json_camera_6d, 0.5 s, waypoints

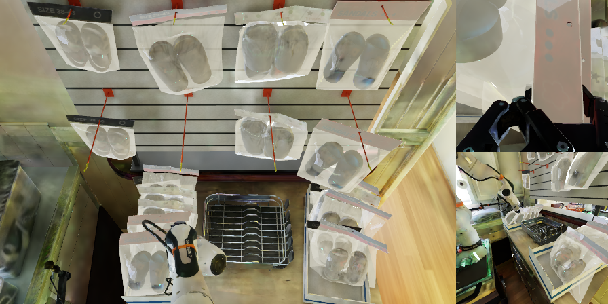R -213 324 1359, -55 -9 83, -10 -98 -17, 55. Camera 1504, 0 -59 -80
{"arm": {"position": [-0.213, 0.324, 1.359], "rotation": [-0.830, 0.174, -0.529, -0.099, -0.981, -0.167], "gripper": 0.055}}

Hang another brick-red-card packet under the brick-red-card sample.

{"arm": {"position": [-0.217, 0.266, 1.258], "rotation": [-0.748, 0.478, -0.460, -0.022, -0.711, -0.702], "gripper": 0.014}}
